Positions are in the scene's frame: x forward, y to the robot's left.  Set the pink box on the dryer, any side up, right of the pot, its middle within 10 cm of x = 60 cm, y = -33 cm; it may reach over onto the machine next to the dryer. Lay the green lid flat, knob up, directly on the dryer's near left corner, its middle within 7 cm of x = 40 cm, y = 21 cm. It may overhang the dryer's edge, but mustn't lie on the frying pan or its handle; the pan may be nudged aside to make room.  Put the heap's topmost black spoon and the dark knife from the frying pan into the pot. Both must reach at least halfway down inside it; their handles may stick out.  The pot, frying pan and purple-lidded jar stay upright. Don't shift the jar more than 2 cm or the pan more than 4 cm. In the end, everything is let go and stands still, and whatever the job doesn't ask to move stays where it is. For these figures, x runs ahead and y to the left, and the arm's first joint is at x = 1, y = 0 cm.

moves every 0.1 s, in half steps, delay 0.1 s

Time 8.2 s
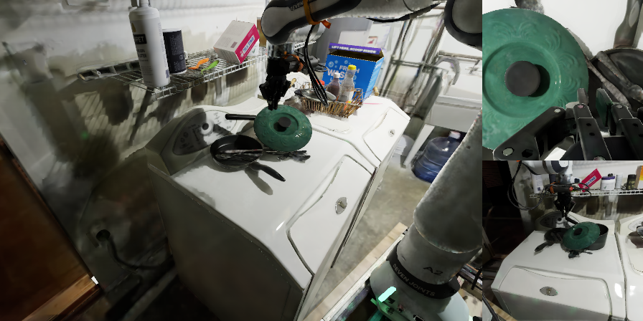C536 R529587441498600497422497438002e595502347

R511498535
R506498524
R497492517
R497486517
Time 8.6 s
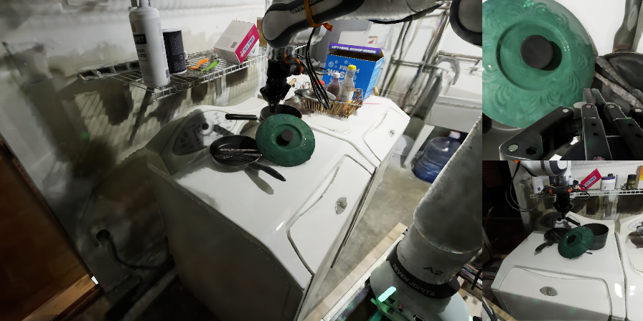C536 R531589444498600497421497438000e596501346

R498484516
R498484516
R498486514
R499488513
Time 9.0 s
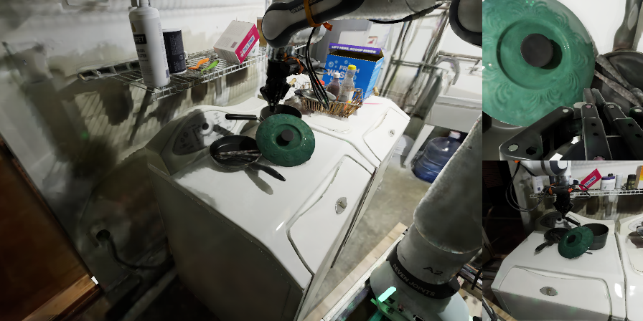C536 R530588444498600498421497438000e596501346

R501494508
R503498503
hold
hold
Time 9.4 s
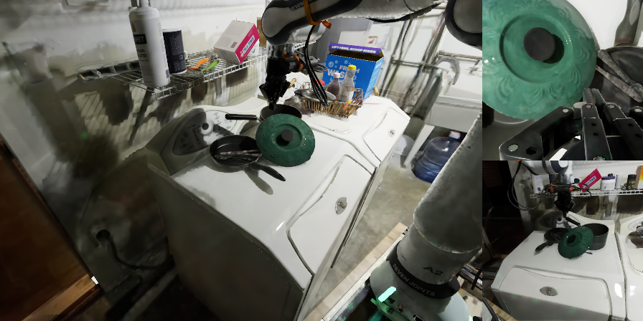C536 R530587446498600498421497438000e595502347

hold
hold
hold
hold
